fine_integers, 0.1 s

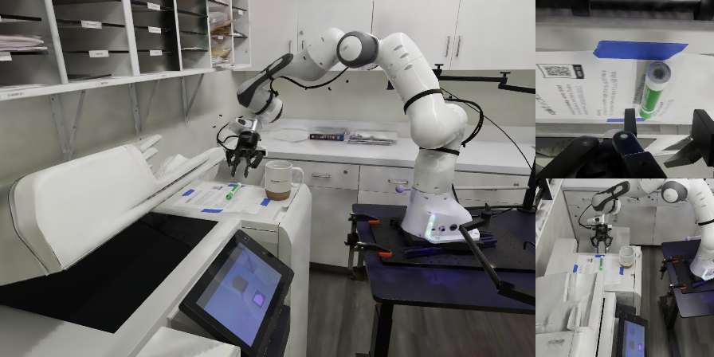R 614 -113 36, 10 78 -62, -99 14 1, 44. Camera 390 1055 454, 10 -93 -35, -99 -10 -1
61415,-11335,3583,-15450,17786,7597,4396

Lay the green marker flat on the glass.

61805,-10660,1178,-15624,17629,7679,4420
